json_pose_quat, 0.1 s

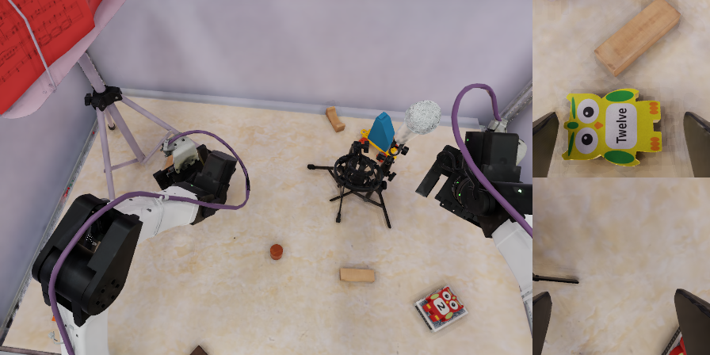R 408 -332 186, 57 -31 -76, -48 -88 0, 85. L 475 261 40, 62 67 -41, 73 -69 -3, 85. Camera 69 0 797, 49 5 -87, 11 -99 0
{"right": {"position": [0.408, -0.332, 0.186], "rotation": [0.084, 0.909, -0.233, 0.335], "gripper": 0.085}, "left": {"position": [0.475, 0.261, 0.040], "rotation": [0.227, -0.774, -0.325, -0.493], "gripper": 0.085}}

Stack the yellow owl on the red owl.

{"right": {"rotation": [0.083, 0.909, -0.233, 0.335], "gripper": 0.086}, "left": {"position": [0.476, 0.268, 0.026], "rotation": [0.220, -0.784, -0.320, -0.485], "gripper": 0.086}}
